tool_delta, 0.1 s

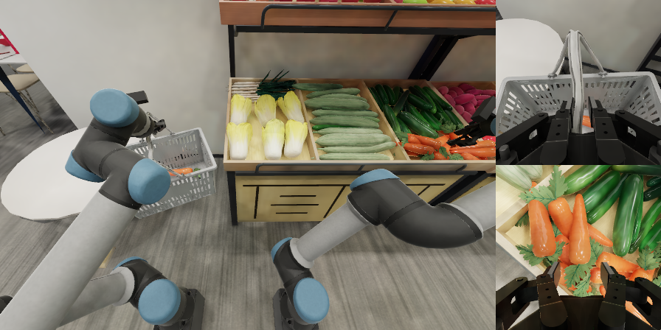R 832 446 588, 4 85 53, 67 -42 62, 49. L -336 399 533, -24 71 66, 92 -4 38, 17. Camera 827, 1 72 69, 100 -2 0

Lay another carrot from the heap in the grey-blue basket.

R500500526504501502501 L500500500500500500483
